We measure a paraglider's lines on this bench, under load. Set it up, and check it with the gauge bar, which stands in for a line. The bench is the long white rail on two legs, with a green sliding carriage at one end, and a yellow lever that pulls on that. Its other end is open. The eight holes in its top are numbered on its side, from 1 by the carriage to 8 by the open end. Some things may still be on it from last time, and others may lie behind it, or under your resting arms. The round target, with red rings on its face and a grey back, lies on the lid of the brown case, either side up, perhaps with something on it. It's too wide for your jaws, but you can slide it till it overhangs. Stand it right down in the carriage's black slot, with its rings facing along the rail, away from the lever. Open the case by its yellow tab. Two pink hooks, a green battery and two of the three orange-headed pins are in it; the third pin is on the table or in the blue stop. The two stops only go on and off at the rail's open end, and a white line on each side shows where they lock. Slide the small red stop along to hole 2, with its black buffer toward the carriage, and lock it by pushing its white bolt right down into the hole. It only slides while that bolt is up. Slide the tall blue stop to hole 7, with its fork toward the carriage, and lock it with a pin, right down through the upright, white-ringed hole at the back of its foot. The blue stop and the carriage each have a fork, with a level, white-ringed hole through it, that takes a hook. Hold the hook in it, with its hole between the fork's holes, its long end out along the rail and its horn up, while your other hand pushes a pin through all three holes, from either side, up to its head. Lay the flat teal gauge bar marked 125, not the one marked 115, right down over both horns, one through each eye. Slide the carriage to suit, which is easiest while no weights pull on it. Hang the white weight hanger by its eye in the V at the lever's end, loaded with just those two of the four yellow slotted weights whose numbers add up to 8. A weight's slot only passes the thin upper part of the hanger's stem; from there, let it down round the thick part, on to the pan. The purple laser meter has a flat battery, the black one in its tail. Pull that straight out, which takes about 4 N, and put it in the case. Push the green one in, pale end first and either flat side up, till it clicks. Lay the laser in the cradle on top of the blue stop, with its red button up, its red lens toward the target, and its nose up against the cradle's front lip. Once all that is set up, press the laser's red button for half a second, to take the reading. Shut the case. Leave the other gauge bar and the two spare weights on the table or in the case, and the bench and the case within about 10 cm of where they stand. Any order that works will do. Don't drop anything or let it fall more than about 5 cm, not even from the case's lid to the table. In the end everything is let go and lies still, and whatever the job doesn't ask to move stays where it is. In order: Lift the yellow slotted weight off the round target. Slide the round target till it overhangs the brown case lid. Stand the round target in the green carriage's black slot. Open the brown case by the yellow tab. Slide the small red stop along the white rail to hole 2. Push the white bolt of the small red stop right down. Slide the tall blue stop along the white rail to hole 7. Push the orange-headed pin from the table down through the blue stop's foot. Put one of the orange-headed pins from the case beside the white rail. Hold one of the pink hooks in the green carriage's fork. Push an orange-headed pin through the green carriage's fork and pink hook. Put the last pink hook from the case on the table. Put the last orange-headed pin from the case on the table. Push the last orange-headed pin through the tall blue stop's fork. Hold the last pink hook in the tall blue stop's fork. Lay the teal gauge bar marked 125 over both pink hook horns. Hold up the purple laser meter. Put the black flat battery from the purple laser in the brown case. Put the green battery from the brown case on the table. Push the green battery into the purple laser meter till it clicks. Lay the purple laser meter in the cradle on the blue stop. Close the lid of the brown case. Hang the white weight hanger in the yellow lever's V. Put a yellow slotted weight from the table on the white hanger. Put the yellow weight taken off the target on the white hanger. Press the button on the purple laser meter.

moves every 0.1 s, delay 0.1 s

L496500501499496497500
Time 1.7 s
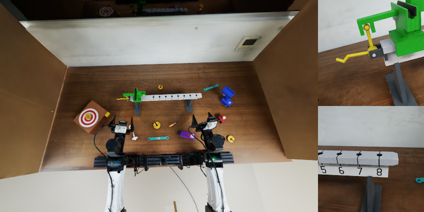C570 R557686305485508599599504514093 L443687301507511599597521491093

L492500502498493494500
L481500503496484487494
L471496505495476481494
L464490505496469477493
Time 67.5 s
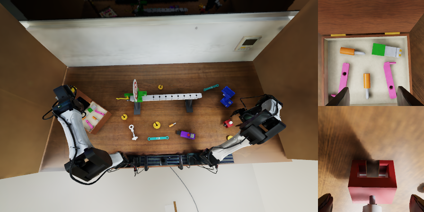C570 R621718301463592487537502407065 L384677311462588529558499581040

R500499500 L508521489496501495500
L507520490497501495500
L507520490497500495500
L506520490497500495500
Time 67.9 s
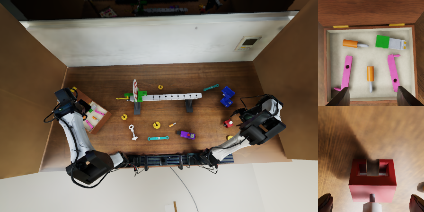C570 R621718301464592487537502407065 L385679308463589528558499581040

L507520491497501495500
L506520491496501495500
L505518494497501496500
L504517495497501496500
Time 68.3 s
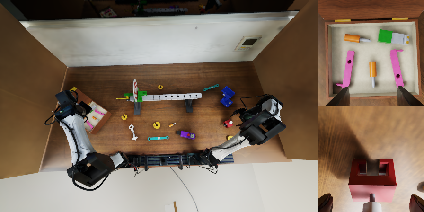C570 R621718301464592487537502407065 L386680306463589527558499581040

L504517496497500496500
L503516497497500496500
L503516497497500496500
L504516497497500496500
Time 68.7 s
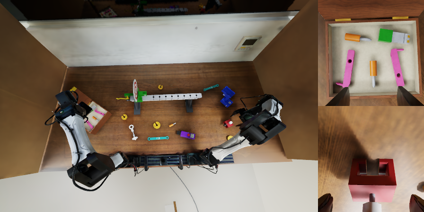C570 R621718301463592487537502407065 L386680305464589527558499581040

L503514498497500496500
L501510499498500497500
L500508500
L500507500
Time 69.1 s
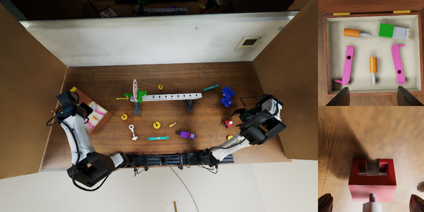C570 R621718301463592487537502407065 L387682305466590526558499581040

L500506500
L500503500
hold
hold
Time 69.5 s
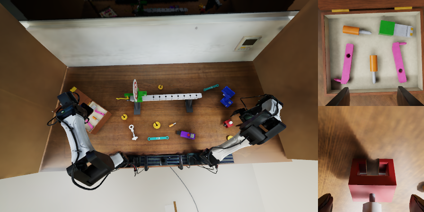C570 R621718301463592487537502407065 L387684305467591525558499581040

hold
R497508499
R495515499
R493517498
R494513498500500501500
R494511499
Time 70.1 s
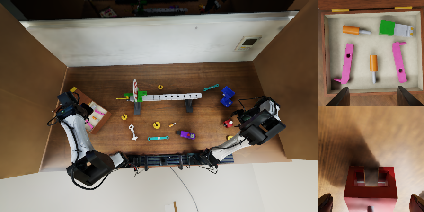C570 R620722300464592488537502407065 L387684305467591525558499581040

R494509499
R495508500
R495508500
R495508501
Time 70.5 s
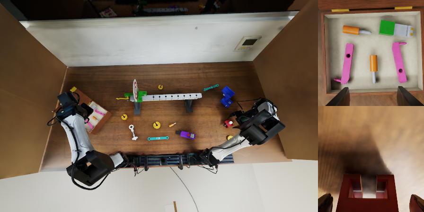C570 R619725299464592488537502407065 L387684305467591525558499581040

R494508500
R495507501
R495504502
R496502502
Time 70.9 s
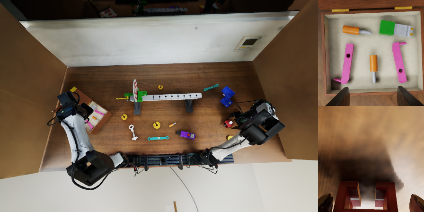C570 R618727298464593488537502407065 L387684305467591525558499581040

R496502502
R496502503
R497501503
R497501502
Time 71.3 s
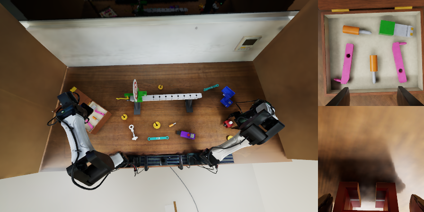C570 R618728299464592487537502407065 L387684305467591525558499581040

R499501502
hold
hold
R500501501500500501468
R500501501500500501468
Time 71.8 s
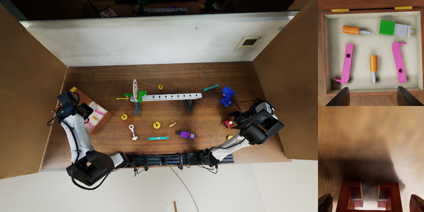C570 R618728299464592487537502407049 L387684305467591525558499581040

R500501501500500501485
R501501501500500500488
R501501501500500500488
R501501501500500500488
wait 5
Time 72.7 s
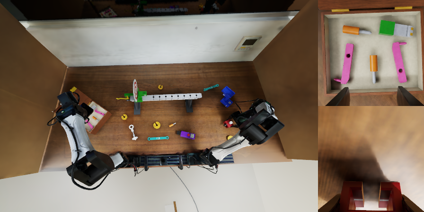C570 R618728299464593488537502407046 L387684305467591525558499581040

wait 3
R499495500
R499489500
R491475508500502501490
R484463517500504500490
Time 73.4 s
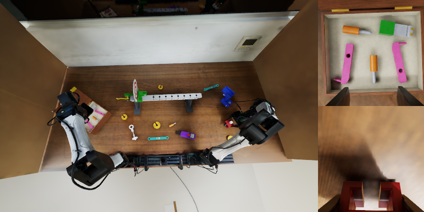C570 R617726299463592486537501407046 L387684305467591525558499581040

R479462527502507499490
R477464532503509497490
R477465533504511497490
R482471524503510497490
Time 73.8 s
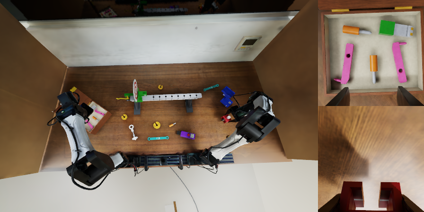C570 R610718309462591487533500406046 L387684305467591525558499581040

R482471524503511498490
R480469525502511498490
R476467530503512498490
R480471524503510498490
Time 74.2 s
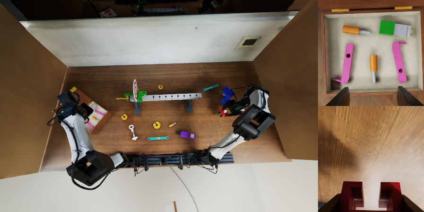C570 R604714316461592490526500403046 L387684305467591525558499581040

R480471522502510499490
R480469524502511498490
R476467529503511498490
R480473522502510499490
